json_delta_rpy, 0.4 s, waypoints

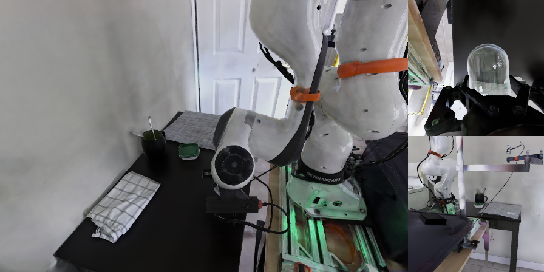R 271 35 73, 16 -63 -76, 97 25 0, 88. Camera 177 513 572, 27 -78 -56, -95 -31 -3

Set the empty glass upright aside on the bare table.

{"arm": {"position": {"x": -1.2, "y": 0.9, "z": 2.1}, "rotation": {"roll": -0.3, "pitch": -0.2, "yaw": 0.4}}}
